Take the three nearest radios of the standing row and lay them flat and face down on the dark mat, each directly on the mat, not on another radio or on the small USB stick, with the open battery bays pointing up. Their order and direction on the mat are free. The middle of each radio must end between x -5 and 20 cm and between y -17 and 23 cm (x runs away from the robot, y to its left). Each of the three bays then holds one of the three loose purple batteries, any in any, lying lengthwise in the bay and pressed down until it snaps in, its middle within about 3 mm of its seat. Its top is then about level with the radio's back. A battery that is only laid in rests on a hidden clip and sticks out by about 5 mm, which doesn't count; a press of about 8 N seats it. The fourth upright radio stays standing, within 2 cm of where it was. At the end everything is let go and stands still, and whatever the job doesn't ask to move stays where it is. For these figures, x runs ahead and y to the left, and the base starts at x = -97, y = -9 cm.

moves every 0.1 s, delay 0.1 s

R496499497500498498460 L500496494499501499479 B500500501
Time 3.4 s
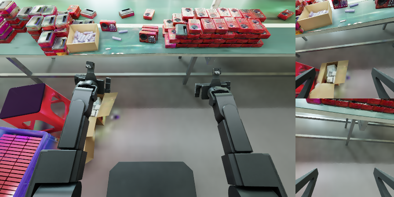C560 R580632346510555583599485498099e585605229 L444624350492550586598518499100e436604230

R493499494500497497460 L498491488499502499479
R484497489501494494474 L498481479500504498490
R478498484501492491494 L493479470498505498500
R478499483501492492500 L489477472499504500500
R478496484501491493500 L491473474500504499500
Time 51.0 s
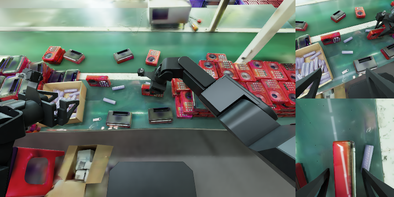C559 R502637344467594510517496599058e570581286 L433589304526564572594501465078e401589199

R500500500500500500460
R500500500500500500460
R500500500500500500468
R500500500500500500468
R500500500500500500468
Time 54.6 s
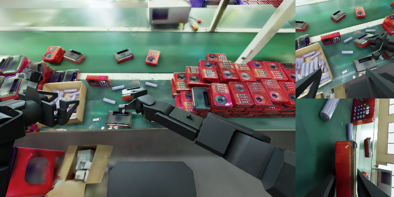C559 R478638338452551572491416553033e569592272 L433589304526564572594501465078e401589199

R497503494
R497503494
R498502496
R499500498
hold
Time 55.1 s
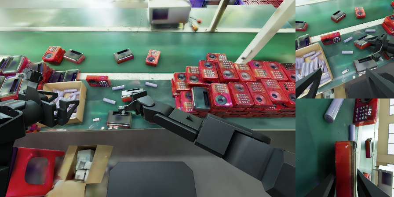C559 R477639337452551571490416554033e568593272 L433589304526564572594501465078e401589199

hold
R500502500497500499526
R500505501494500499526
R499505500490500499523
R502505502488501498505
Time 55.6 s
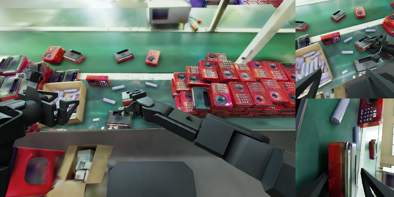C559 R476641334452558566488422561057e568593272 L433589304526564572594501465078e401589199

R504501499492501498500
R506501493495501499500
R508500485497501499500
R508498479
R509494484
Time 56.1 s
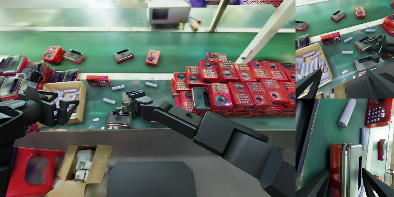C559 R477641329454565561487427567057e569592272 L433589304526564572594501465078e401589199

R509489494
R519479499
R531471499502500501500
R540472500504501501500
R540477498503501501500
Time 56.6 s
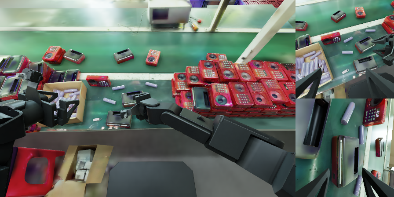C559 R486633326454564562487426566057e578591268 L433589304526564572594501465078e401589199

R536481493502500502500
R524488494
R526489495501501500500
R530485495502501501500
R537482493
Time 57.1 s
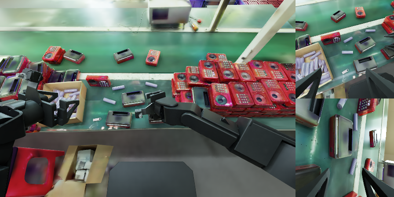C559 R498626323452561564488424563057e592588264 L433589304526564572594501465078e401589199

R531490496
R526488496502501500500
R528484494
R538483492502500501500
R531489497
